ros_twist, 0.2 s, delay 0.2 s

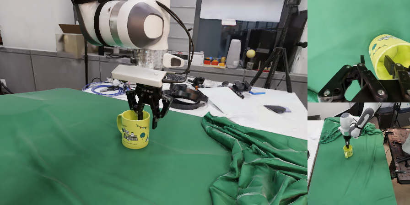R 596 -51 80, 0 0 -100, 1 100 0, 44. Camera 109 -282 343, 86 38 -34, 42 -90 6

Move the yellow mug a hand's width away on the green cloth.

twist: {linear: {x: 0.003, y: 0.003, z: 0.228}, angular: {x: 0.00, y: 0.00, z: 0.00}}
gripper: {position: 0.087}
